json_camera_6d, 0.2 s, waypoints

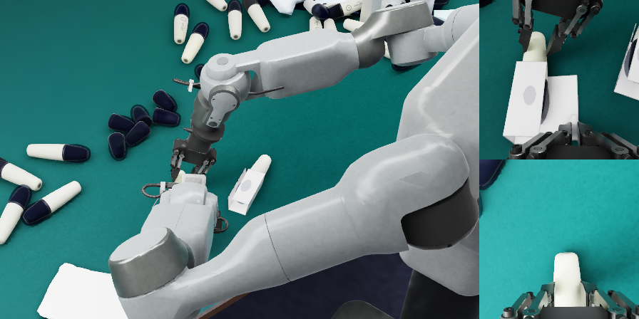R -127 50 1662, -35 64 68, 94 25 24, 30. L -78 133 1595, 1 13 99, 100 2 -2, 9. Camera 1262, 0 -69 -73
{"right": {"position": [-0.127, 0.050, 1.662], "rotation": [0.020, -0.723, 0.690, 0.938, 0.253, 0.238], "gripper": 0.030}, "left": {"position": [-0.078, 0.133, 1.595], "rotation": [0.023, -0.991, 0.133, 1.000, 0.022, -0.015], "gripper": 0.009}}

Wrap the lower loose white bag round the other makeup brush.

{"right": {"position": [-0.127, 0.050, 1.662], "rotation": [0.020, -0.722, 0.691, 0.937, 0.254, 0.239], "gripper": 0.000}, "left": {"position": [-0.083, 0.117, 1.579], "rotation": [0.128, -0.982, 0.137, 0.983, 0.144, 0.118], "gripper": 0.000}}
